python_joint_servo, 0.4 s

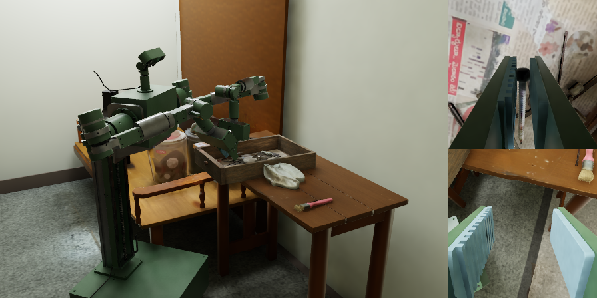R joints 19 42 0 -107 108 60 -3, 454 -200 236, 29 57 -77, 89 -45 0, 39. L joints -14 66 -2 -123 -105 89 15, 332 198 88, 0 -1 -100, -91 41 -1, 9. Camera 944 -1614 804, -32 88 -34, 94 34 0
right.servo_j([0.333, 0.735, -0.003, -1.871, 1.891, 1.040, -0.054])
right.gripper.move(0.039)
left.servo_j([-0.240, 1.156, -0.038, -2.143, -1.825, 1.554, 0.264])
left.gripper.move(0.009)

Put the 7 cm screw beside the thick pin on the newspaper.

right.gripper.move(0.038)
left.servo_j([-0.221, 1.154, -0.004, -2.048, -1.792, 1.550, 0.284])
left.gripper.move(0.000)
